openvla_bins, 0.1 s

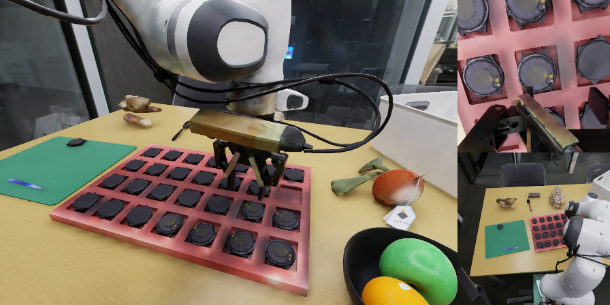R 34 76 457, -3 89 46, -88 -24 40, 59. Camera 330, -2 -88 -47

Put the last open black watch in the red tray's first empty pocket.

122 126 131 128 130 130 182
